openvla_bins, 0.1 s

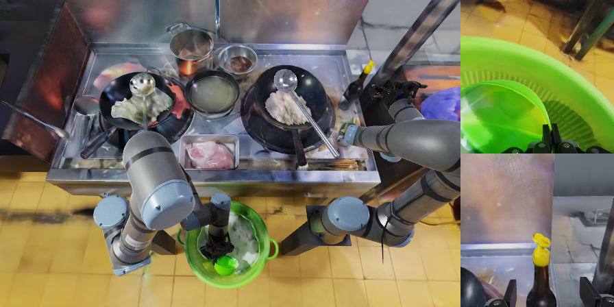R 619 -288 1113, 0 -71 71, 100 1 1, 66. L -66 453 1138, -11 90 42, -95 3 -30, 5. Camera 1202, 1 -43 -90

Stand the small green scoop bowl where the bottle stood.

128 128 128 128 128 128 192 128 128 128 128 128 128 1
